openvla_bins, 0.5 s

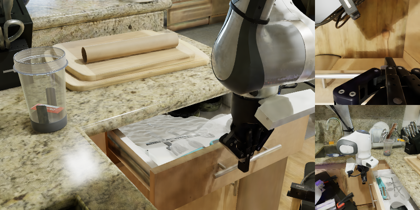R 175 122 795, -1 89 45, -84 24 -49, 0. Camera 590, 0 -89 -46

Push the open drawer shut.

119 134 148 130 128 129 1
